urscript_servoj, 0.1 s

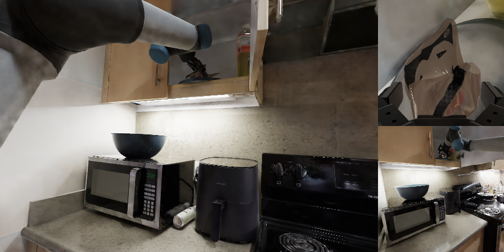R joints -183 -71 49 -134 -99 41, 775 47 710, 89 -21 -41, -43 -72 -55, 85. Camera -30 -256 376, 91 40 9, 40 -92 4
servoj([-3.2002, -1.2312, 0.8549, -2.3415, -1.7339, 0.7230])
rq_move(0)

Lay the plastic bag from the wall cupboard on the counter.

servoj([-3.2059, -1.2197, 0.8444, -2.3430, -1.7288, 0.7206])
rq_move(99)
